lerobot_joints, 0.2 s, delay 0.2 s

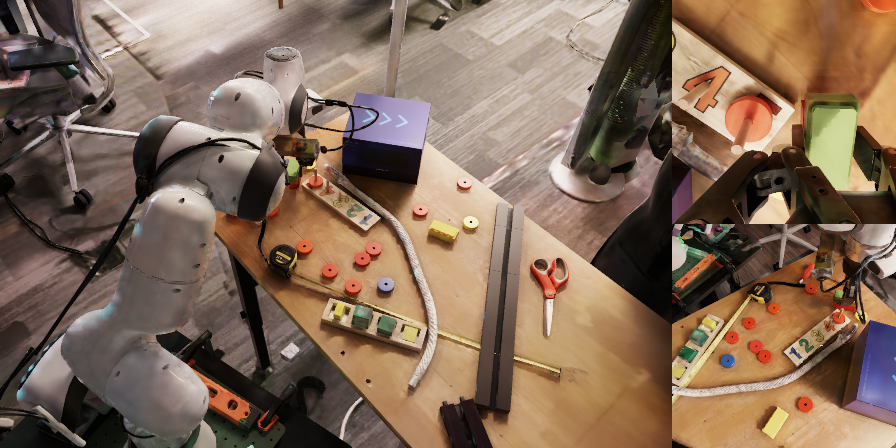R joints 0 36 22 -97 -17 130 0, 638 225 43, 0 -1 -100, -48 88 -1, 35. Camera -150 -483 1135, 51 37 -78, 59 -81 0
{"j1.pos": 0.2, "j2.pos": 35.6, "j3.pos": 22.4, "j4.pos": -97.1, "j5.pos": -17.0, "j6.pos": 130.0, "j7.pos": 0.4, "grip.pos": 42}

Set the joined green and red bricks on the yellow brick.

{"j1.pos": -0.3, "j2.pos": 35.2, "j3.pos": 22.9, "j4.pos": -96.8, "j5.pos": -16.3, "j6.pos": 129.2, "j7.pos": -0.1, "grip.pos": 0}
